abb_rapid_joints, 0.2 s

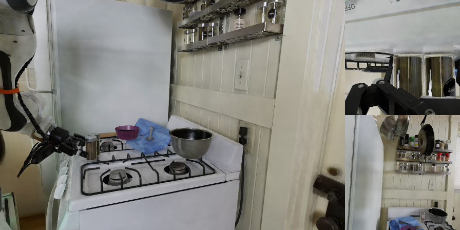R joints 0 6 59 -157 -79 107 159, 348 169 51, 74 -53 -42, 59 81 1, 87. Camera 74 -656 361, 63 75 -18, 77 -64 4
MoveAbsJ [-0.3,5.9,59.3,-156.7,-78.8,106.5,158.9], vmax, fine, tool0;
g_MoveTo 87.0;

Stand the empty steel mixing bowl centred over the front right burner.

MoveAbsJ [2.8,-8.5,62.7,-158.4,-65.0,113.3,149.9], vmax, fine, tool0;
